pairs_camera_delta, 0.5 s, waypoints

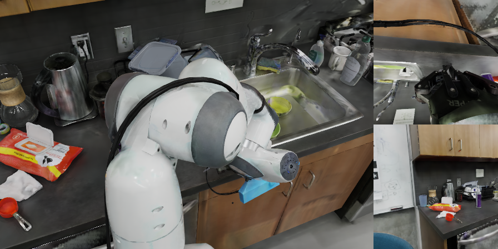R 120 125 1095, -38 8 92, -86 33 -38, 14. Camera 881, 2 -71 -70

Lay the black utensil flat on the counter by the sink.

position x=-3 y=+10 z=-1 rotation rx=-0.6 ry=-0.7 rz=-1.7 grip=-14
